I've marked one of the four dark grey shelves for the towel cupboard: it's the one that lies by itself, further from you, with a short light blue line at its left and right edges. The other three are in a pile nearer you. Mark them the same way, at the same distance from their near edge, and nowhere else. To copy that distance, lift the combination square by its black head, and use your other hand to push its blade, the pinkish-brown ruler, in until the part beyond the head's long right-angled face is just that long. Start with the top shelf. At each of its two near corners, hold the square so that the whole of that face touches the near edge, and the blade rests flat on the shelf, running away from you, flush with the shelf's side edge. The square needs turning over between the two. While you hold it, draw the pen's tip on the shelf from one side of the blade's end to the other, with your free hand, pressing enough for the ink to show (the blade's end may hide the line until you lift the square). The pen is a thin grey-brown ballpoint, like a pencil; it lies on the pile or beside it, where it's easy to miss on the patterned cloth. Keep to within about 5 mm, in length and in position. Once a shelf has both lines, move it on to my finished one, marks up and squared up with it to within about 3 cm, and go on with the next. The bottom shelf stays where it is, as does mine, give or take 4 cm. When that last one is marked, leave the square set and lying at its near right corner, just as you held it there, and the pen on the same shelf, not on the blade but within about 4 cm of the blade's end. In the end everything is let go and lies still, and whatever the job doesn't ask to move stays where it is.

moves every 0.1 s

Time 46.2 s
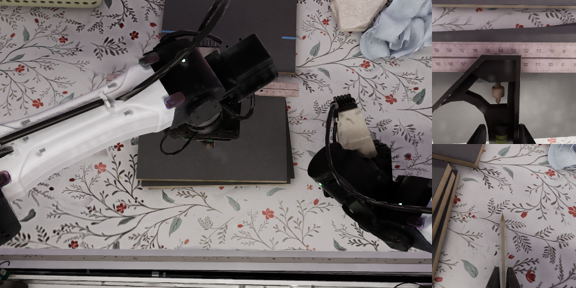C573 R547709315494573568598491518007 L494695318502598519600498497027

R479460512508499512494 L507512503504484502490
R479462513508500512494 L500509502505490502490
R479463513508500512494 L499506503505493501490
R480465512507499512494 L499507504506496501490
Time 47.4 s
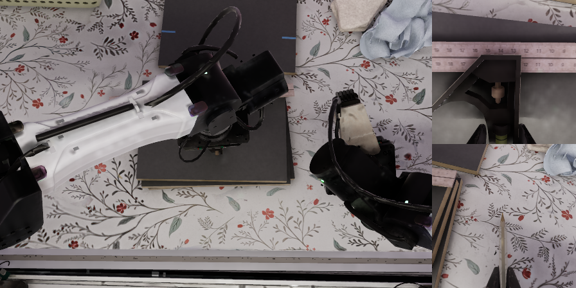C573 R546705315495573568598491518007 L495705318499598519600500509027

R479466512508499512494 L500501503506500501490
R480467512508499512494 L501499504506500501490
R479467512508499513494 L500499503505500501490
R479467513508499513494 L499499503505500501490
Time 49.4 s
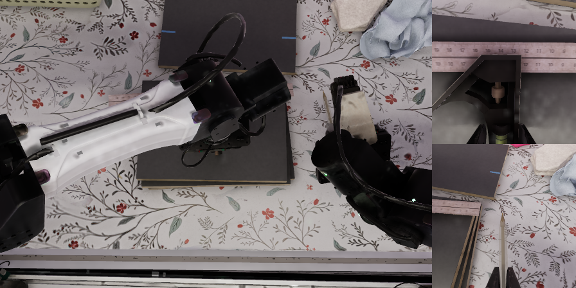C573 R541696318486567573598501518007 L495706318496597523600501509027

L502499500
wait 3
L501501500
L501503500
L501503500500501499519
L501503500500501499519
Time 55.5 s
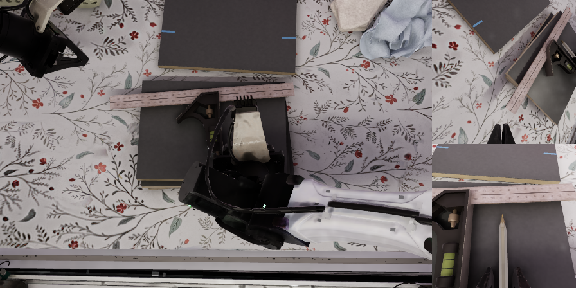C573 R508707315495567574600500506020 L446689341560579507561460432000

hold
hold
R500488500
R500477499
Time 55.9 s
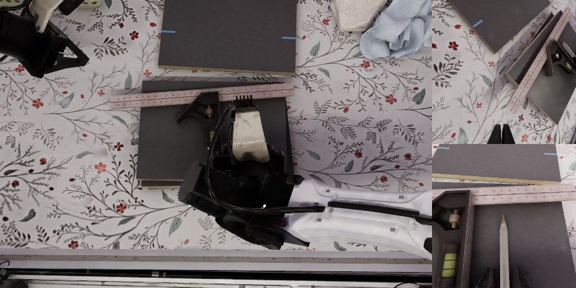C573 R507707315495567574600500506021 L446689341560580507561460432000

R499466502496500500500
R496455504492501501500
R490456505485500501531
R488464503478499501531
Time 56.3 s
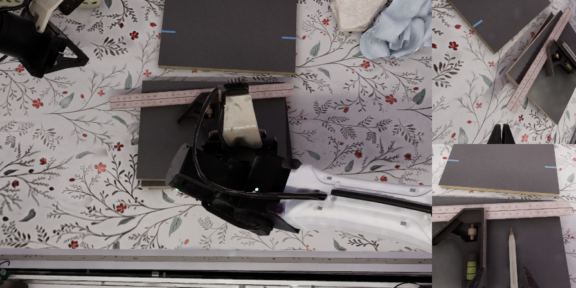C573 R503697318495571571600501506042 L446689341560580507561460432000

R490477499472498499519
R492493495468497496500
R493508490465496493500
R494514487464495492500
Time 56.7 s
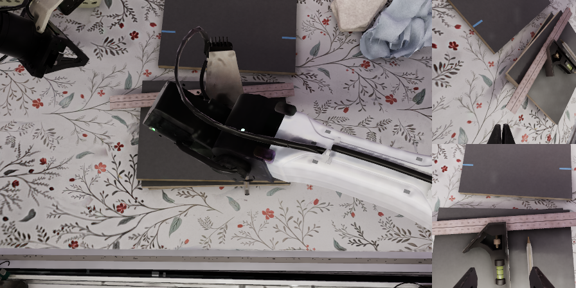C573 R497689322493584554600505505051 L446689341560580507561460432000

R495516484465495493500
R497516483468496494500
R502519481475496495500
R506520480481497495500
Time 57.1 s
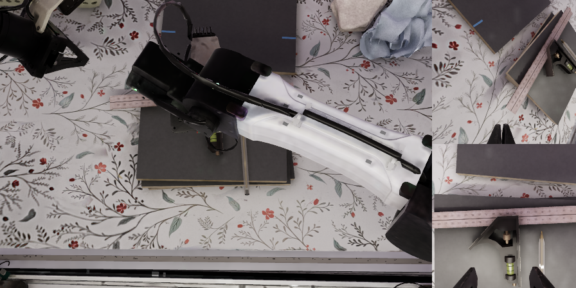C573 R493693323496594534600502506051 L446689341560580507561460432000

R508518481486497496500
R505513485490498498500
R503513489492499499500
R503515490493499499500
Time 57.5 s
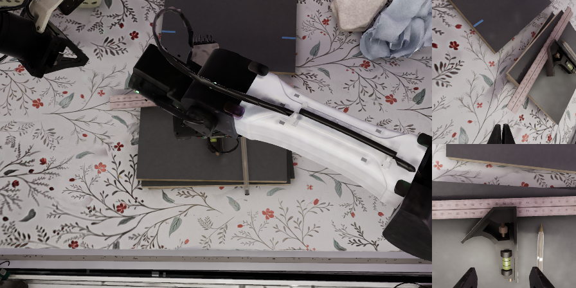C573 R494695321497596529600501507051 L446689341560580507561460432000

R503518491493499499500
R503516492494499499500
R501512493495500500500
R501509494495500500500
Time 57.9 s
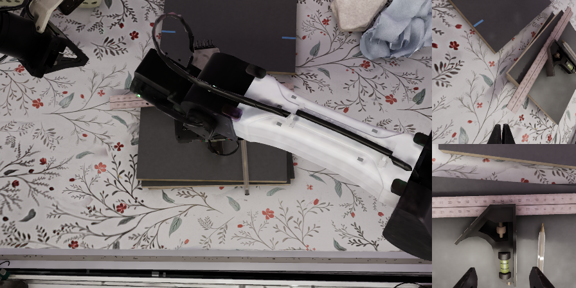C573 R495698320498596528600500508051 L446689341560580507561460432000

R501508493495500500500
R502508493495500500500
R502508493495500500500
R502507494495500500500
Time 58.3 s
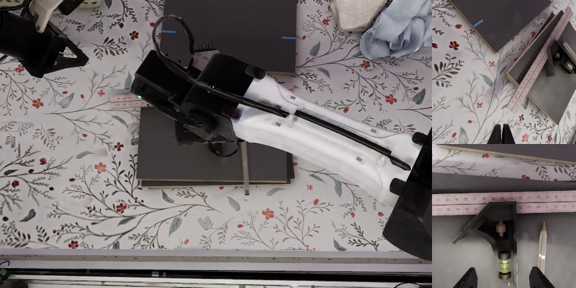C573 R495699319498597526600500508051 L446689341560580507561460432000

R501504496497500500500
R501502498
R501501498
R501501499
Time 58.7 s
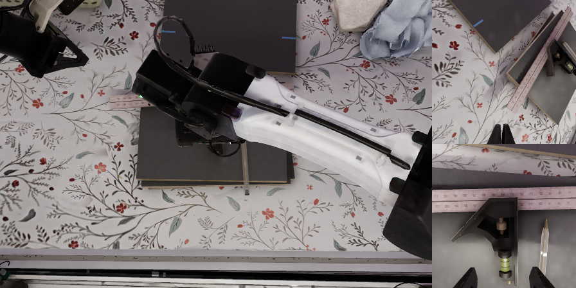C573 R495699319497597524600501508051 L446689341560580507561460432000

hold
hold
hold
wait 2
R500505498500500500494
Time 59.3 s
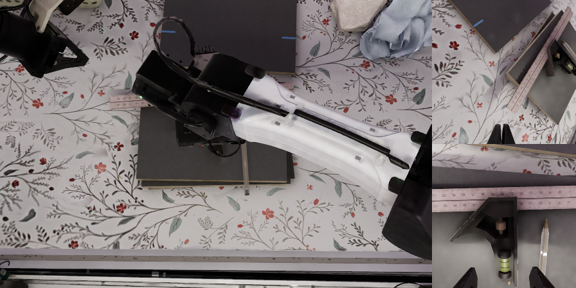C573 R495700319498597524600500508050 L446689341560580507561460432000

R499509498500499500494
R499512497
R496510499
R494505501
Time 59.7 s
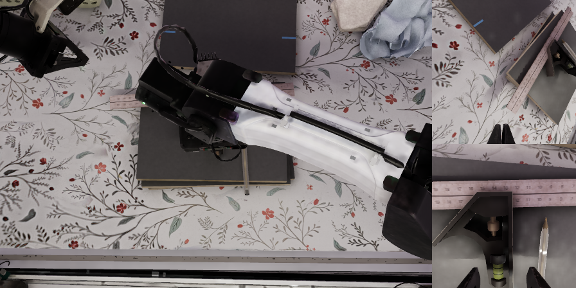C573 R496704318501597522600498508046 L446689341560580507561460432000

R493504502502500503500
R494504502502500502500
R495507502
R496508501
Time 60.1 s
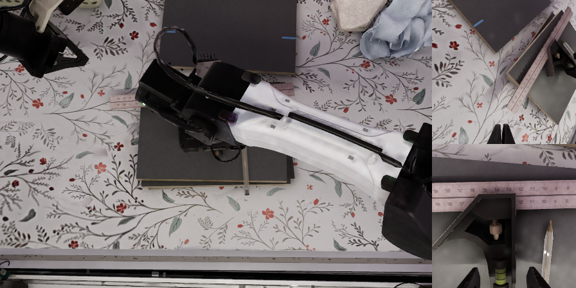C573 R496705318500597523600498508046 L446689341560580507561460432000

R496507501
R496505501
R495502502
R495500502
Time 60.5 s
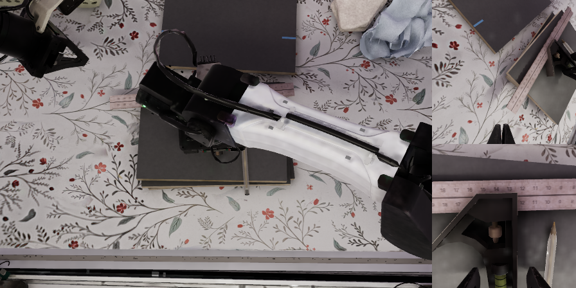C573 R496706318500597523600498508046 L446689341560580507561460432000

R496500501
R496500501
R497500501
R498500500
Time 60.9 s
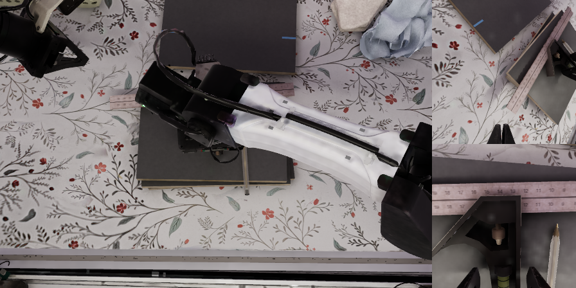C573 R495707318499597523600499508046 L446689341560580507561460432000

hold
hold
hold
hold
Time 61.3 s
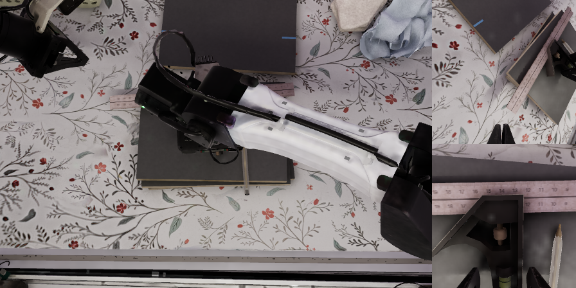C573 R495707318499597523600499508046 L446689341560580507561460432000

hold
hold
hold
hold
R500499501501500500460
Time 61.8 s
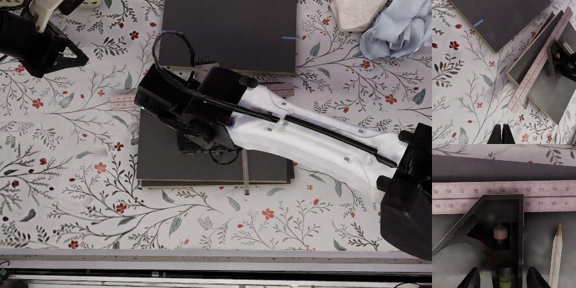C573 R495707318499597524600499508038 L446689341560580507561460432000

R500499501500500500460
R500499501500500501471
R500499500500500501473
R499499500500500501473
R500499500500500501473
R501488503 L503500499500501500500
R502476506 L505501497
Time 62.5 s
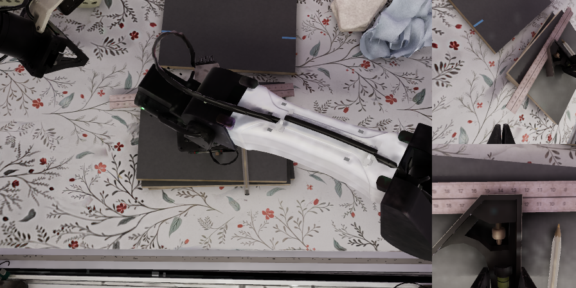C573 R495707318499597524600499508028 L446689341560580507561460432000

R503464506500498501490 L506502497
R502453507500496501490 L505502497
R499457507501488503490 L506503496
R501466507501481502490 L507504495
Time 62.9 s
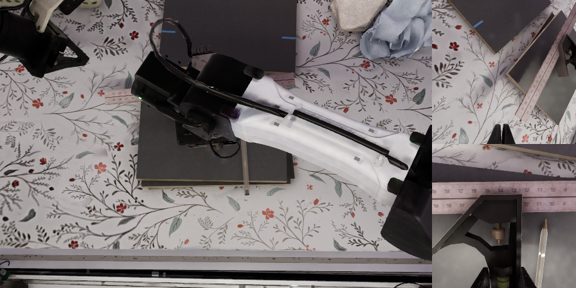C573 R495700319499597524599498514028 L446689341560580508561461431000

R505479504500475501490 L508505494
R505479502501472502490 L507506493
R502474503502470505490 L507507491
R496466505503469509490 L507508490
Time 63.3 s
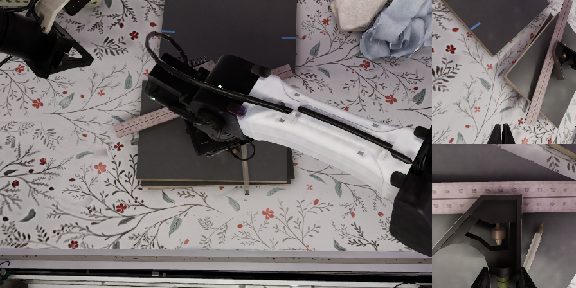C573 R500703317501598518592492537028 L448689341560579508561461431000

R491463508504469511490 L507508490
R490464508504469511490 L508507490
R491467507504469510490 L508506490
R492470506504468509490 L508505490
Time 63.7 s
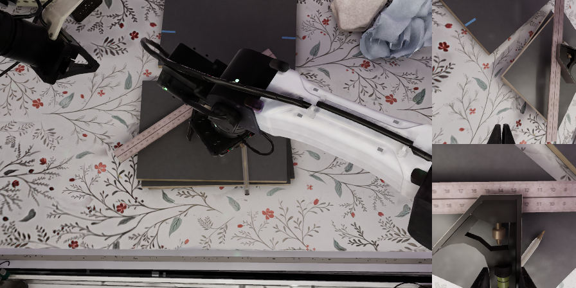C573 R501702317495599516579495561028 L450692339560580506561460431000

R493471505504468509490 L509504490
R492469505503468510490 L509503490
R492468505503468511490 L509503490
R491467505503468511490 L508502490
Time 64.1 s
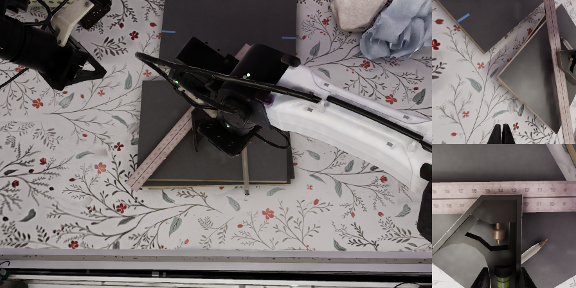C573 R502702317491599511559496581028 L452694338560580505561460432000

R492468504503468511490 L508500490
R492469503503468511490 L508499490
R492470502503468510490 L508498490
R492470502502468510490 L508498491
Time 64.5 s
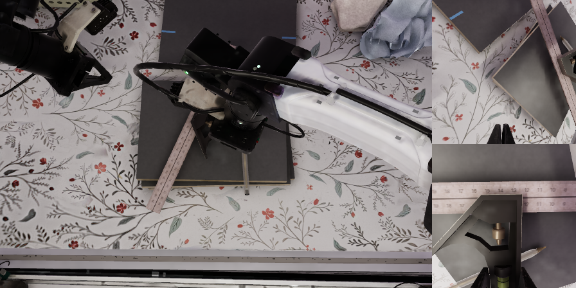C573 R504702318488599507535498594028 L454695336560580506561460432000

R492469502502468510490 L508499491
R493469501501468510490 L508499491
R494469500501468510490 L508499490
R493469500501468510490 L507499491
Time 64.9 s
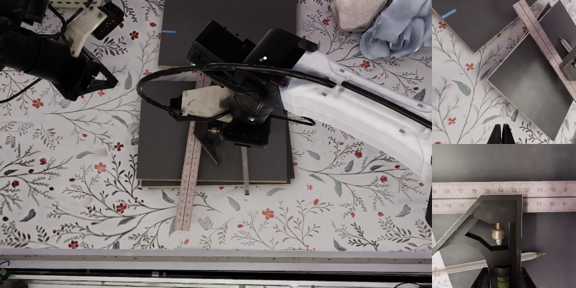C573 R505702318487599502508499600027 L456696335559580505561460432000

R492469500501467511490 L507498491
R491469500500467511490 L507498491
R491470500499467510490 L507498491
R492472499499468509490 L507499491
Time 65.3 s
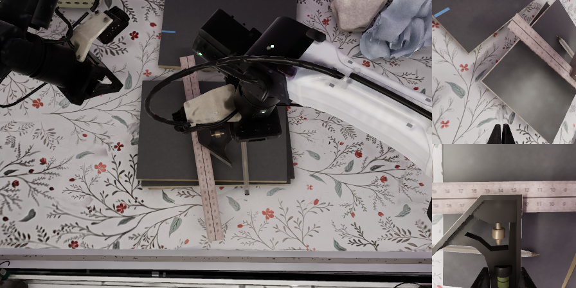C573 R506698318485599498479499598027 L458697333559580506561460432000

R493478497498468508490 L507499491
R496486494496468506490 L507499491
R497490493495468505490 L507499491
R497489494495468506490 L507498491
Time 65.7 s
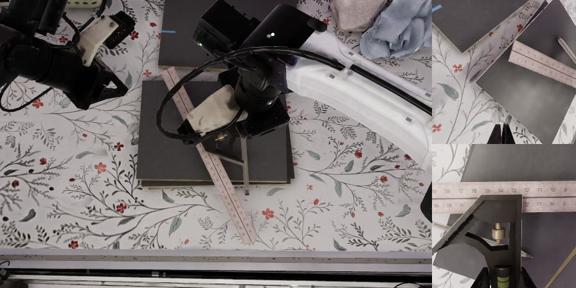C573 R507697318486599494452499588027 L460698332559580505561460432000

R498487494495468506490 L507498491503499499500
R498486494495468506490 L507498491
R498486493495468506490 L507498491
R499487492494469505490 L507498492
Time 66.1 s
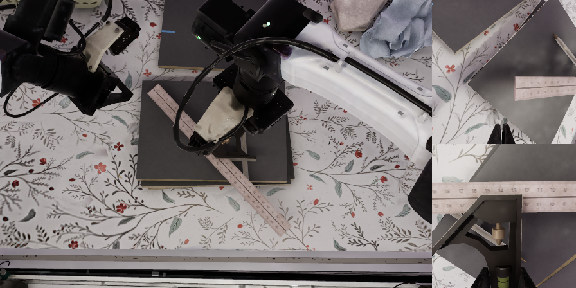C573 R507697319489599490429499571027 L462698331559580506561460431000

R499488491494477505490 L505497494
R499488491493485505490 L502497495
R498488491493492505490 L501496496
R497487492494496505490 L501496496
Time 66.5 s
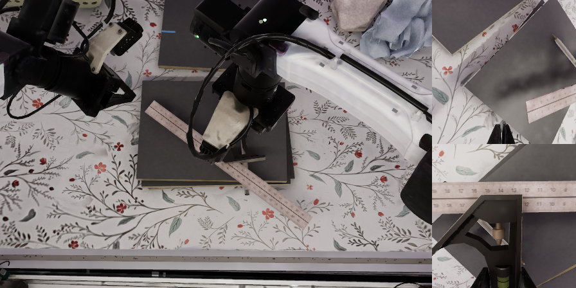C573 R508697319491599488420500559027 L463699330559580506561460431000

R496487493494498506490 L501496495
R495488493494499506490 L500496495
R495489493495499505490 L501496496
R496491495496500504490 L501497498
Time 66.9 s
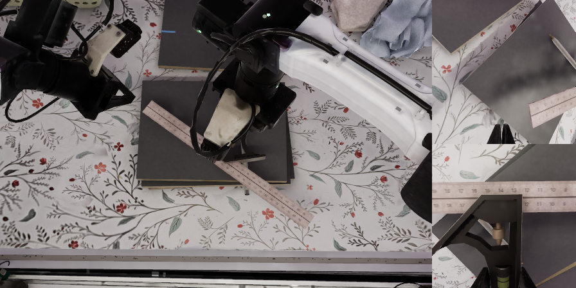C573 R507695318488598485419499558027 L463697329560580508561461431000

R497495495497500503490
R499499496 L500502499
R499500498 L499502499
hold
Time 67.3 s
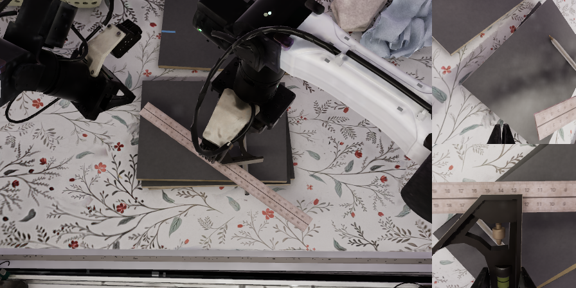C573 R506694317486598482419499558027 L463697329560580508561461431000

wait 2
L504501497
L508501494499501499500
L512501492
L514499491
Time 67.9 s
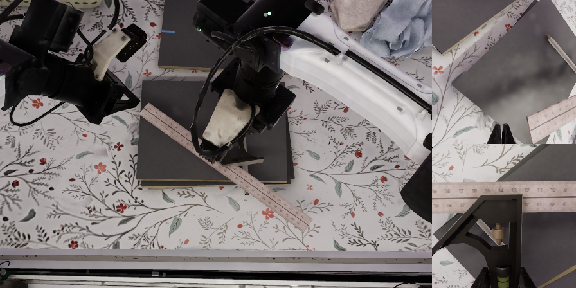C573 R507694317487597482419499558027 L465698327560580507560461431000

L514499492
L514498492
L513498493
R500498501 L513497493
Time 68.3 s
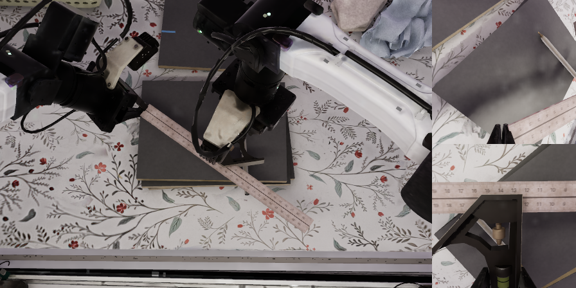C573 R507695317487597482419500558027 L469699324559580506561461431000

R500498501 L515496493
R499498502 L517494491
R498498503 L520493490501502497500
R496498505 L522492488501503496500
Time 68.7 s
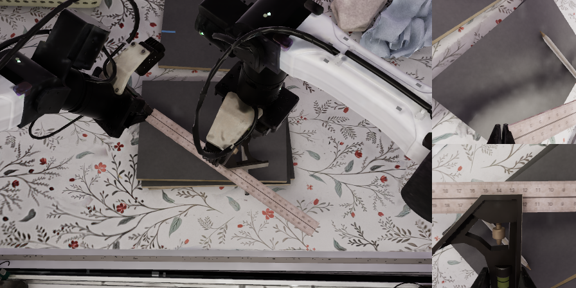C573 R508695316489597480419503558027 L471700323557582508564463432000

R495498505503500502490 L524491487500503495500
R495497505503500503490 L524491488500503494500
R495497505502500503490 L521491489500503494500
R495497505502500503490 L519491491500503494500
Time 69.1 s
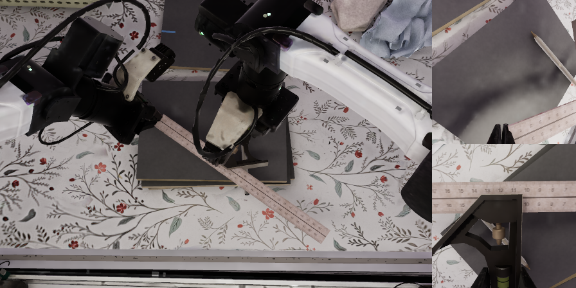C573 R508695316489597480419503558027 L475700321557582508563463432000

R495497504 L518491491500503495500
R496497503 L517492491500503495500
R497497502 L518492490500504495500
R497497501 L517492489500504495500
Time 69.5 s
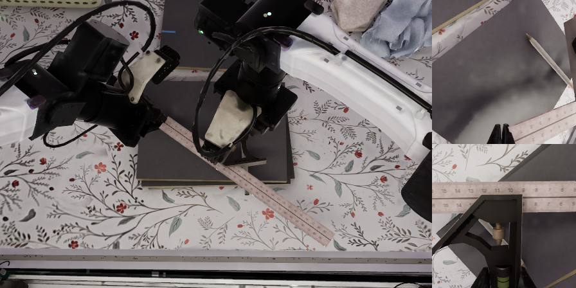C573 R508695317488598481419501558027 L477699320557582508564463432000

R498497500 L517493489500504495500
R499497500 L515493491500504495500
R499497500 L513493492500503496500
R499497500 L511493494500503496500
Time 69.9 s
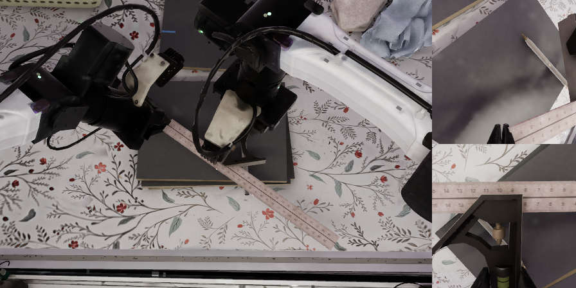C573 R507695317488598482419501558027 L478699319557582508563462432000

R499497500 L511493494500503496500
R499497500 L511493494500504496500
R499498500 L511493494500504496500
R499498500 L510493494500504496500
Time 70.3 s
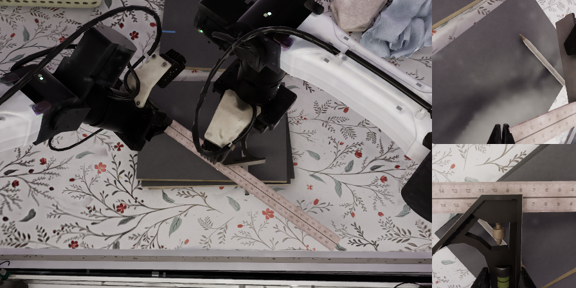C573 R507695317487598482419500558027 L479699318558581508563463432000

R500498499 L508493496500503496500
L506494497500502496500
L505495498499502497500
L504495498500502497500
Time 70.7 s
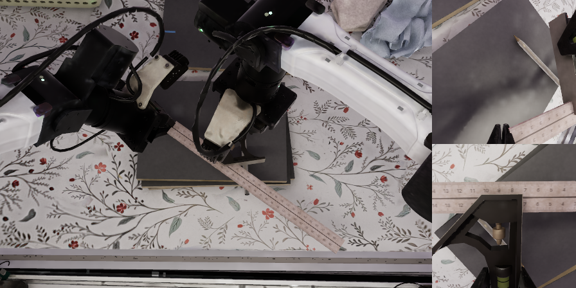C573 R507694317487598482419500558027 L480699318559580508561461431000

L503496499
L502497500
L502498500
R501502499 L501498501
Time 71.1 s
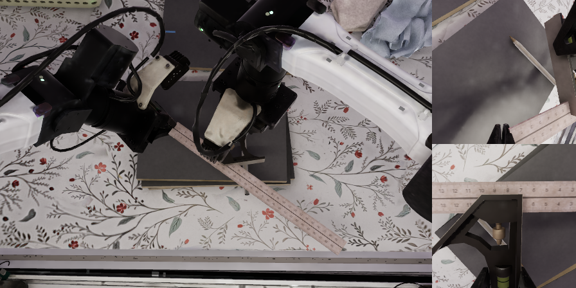C573 R507694317486597482419499558027 L480698317560580506560460431000

R501502499
R500502499
R501502499
R501502499
R501502499
R501502499
R501502499
R501502499 L501499501
R501502499 L502499500
R500502499 L502499500
R501502499 L503499499
R501502499
R501502500
R501502500
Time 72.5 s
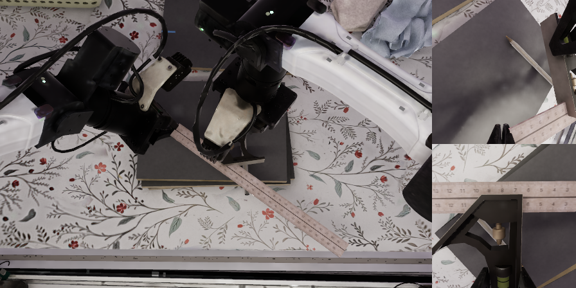C573 R507694317486597482419499558027 L481698316561579506559460430000

R501502500
R501502500
R501502500
R501502500
R501502500
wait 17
L494501505
L488501510499499500500
L482501514
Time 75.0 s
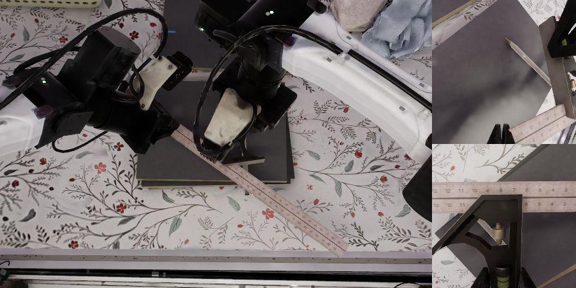C573 R507694317486597482419499558027 L481697317561579507559460430000

L476501518
R509501497500503499490 L470502521
R517501494499506498490 L467504522500499503500
R529500488499511498490 L481503513502493505528
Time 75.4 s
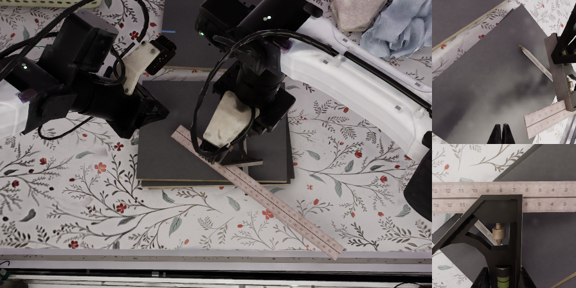C573 R508698316487597481421502561027 L476696323563577509559460430003

R536488486500515500490 L495503504503487507528
R538476487503518504490 L508503497505481509522
R536471489505519506490 L515506494507475510500
R535477488505520505490 L514512496507470511500
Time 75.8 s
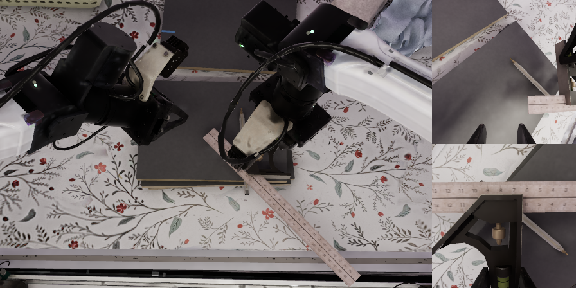C573 R521696312486598484432502574027 L484692320561577521566467433027

R535485486503520504490 L510516501507466512500
R535491485502520503490 L507515507507464512500
R536492485501520503490 L506514509508463512500
R537491485502520503490 L508512513509462512500
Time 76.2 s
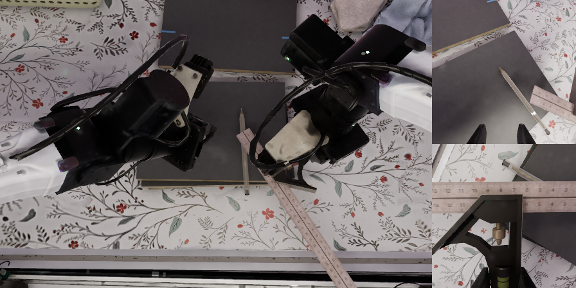C573 R533695307483598487448502586027 L494690315551577540581474447027

R536490486502520503490 L508513513510462513500
R537491485502520503490 L504515511510462515500
R537493485502519502490 L500516510510462516500
R538495484501519502490 L497517509511462517500
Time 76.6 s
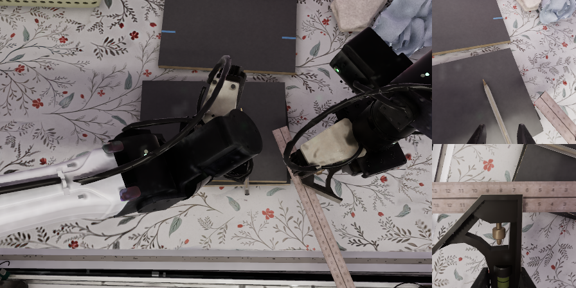C573 R545693303479597492467501594027 L507689313536574557593480468027

R538496483501519501490 L494517509512462518500
R536496484501518501490 L489522509511465519500
R532497486501516501490 L482526510510470519500
R526498488501513501490 L474527511509475519500
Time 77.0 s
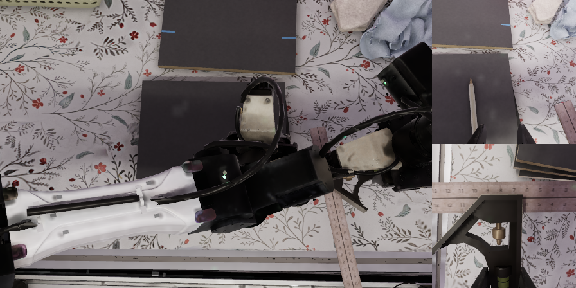C573 R555691299477597497484499599027 L515691311518572567598484491027

R518500490500509500490 L468523512508480518500
R515501490499507500490 L469522513507485516500
R514502490499506500490 L471522512507490515500
R516502490499506500490 L474524512506492514500
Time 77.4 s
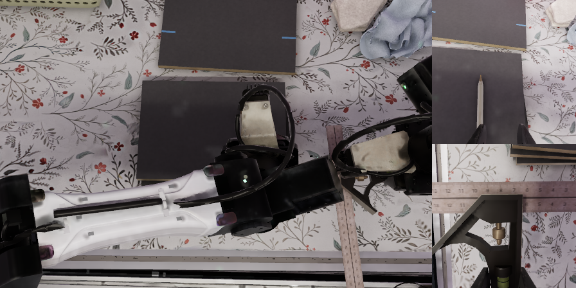C573 R559691298477597499493499600027 L514693312509571569599487501027

R515501489499505500490 L476525512506494514500
R513501490499504500490 L476528511506494514500
R512502490499504500490 L477529511506495514500
R513503489499504500490 L476530510506495514500
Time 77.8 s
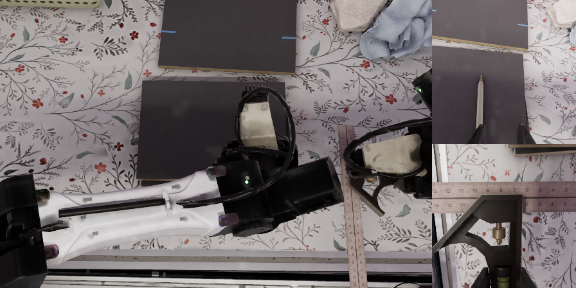C573 R562691297476597501498498600027 L514695312508571570599487502027

R511502490499504500490 L476530510505495515500
R508502491 L476527510505495515500
R505502493 L477524510505495514500
R504503493 L477521511505495514500
